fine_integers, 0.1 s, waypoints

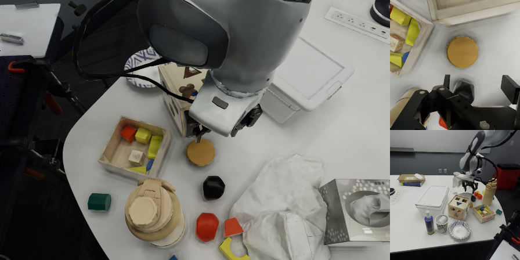R 584 -96 137, -11 2 -99, 98 18 -10, 74. Camera 530 -327 612, 2 46 -89, 100 -6 0
58369,-9554,13695,-19537,-23363,801,7389

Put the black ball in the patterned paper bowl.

58894,-15283,10418,-19135,-23145,1587,7358
